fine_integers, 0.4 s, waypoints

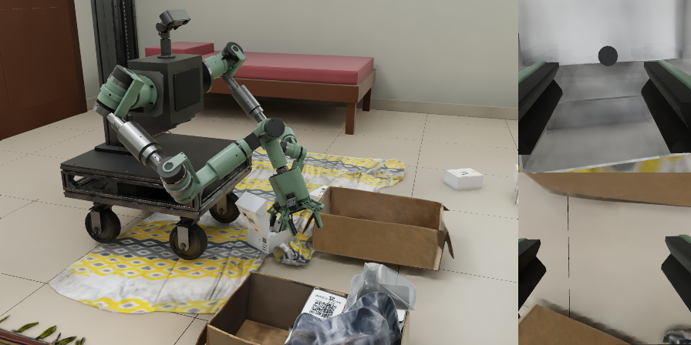R 613 -345 303, 43 -6 -90, -90 -10 -43, 72. L 370 90 68, -25 -18 -95, -86 48 14, 51. Camera 949 -1670 987, -33 88 -34, 94 35 0
61313,-34463,30259,-20904,19131,-5366,7212,37016,9019,6776,14519,-24227,392,5113

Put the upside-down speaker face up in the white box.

73345,-44078,31523,-20855,19230,-5569,7458,37778,10371,15670,14592,-24195,479,5063
